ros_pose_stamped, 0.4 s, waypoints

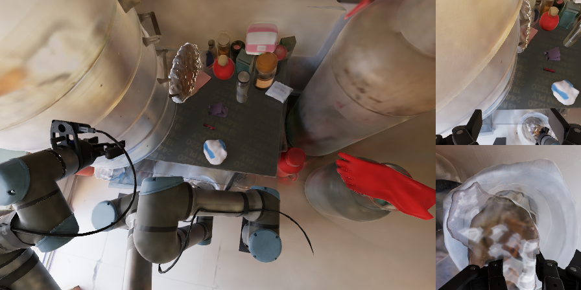R 108 47 316, -1 0 -100, -87 49 1, 40. L 261 229 954, 50 0 -87, 0 -100 0, 88. Camera 157 -179 1573, 22 11 -97, 16 -98 -8
right_pose: {position: {x: 0.1079, y: 0.0467, z: 0.3160}, orientation: {x: 0.503, y: -0.864, z: -0.002, w: 0.003}}
right_gripper: {position: 0.0405}
left_pose: {position: {x: 0.2610, y: 0.2293, z: 0.9538}, orientation: {x: 0.966, y: 0.000, z: 0.258, w: 0.002}}
left_gripper: {position: 0.0876}

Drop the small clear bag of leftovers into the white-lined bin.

right_pose: {position: {x: 0.1089, y: 0.0457, z: 0.3128}, orientation: {x: 0.499, y: -0.866, z: -0.001, w: 0.001}}
right_gripper: {position: 0.0081}
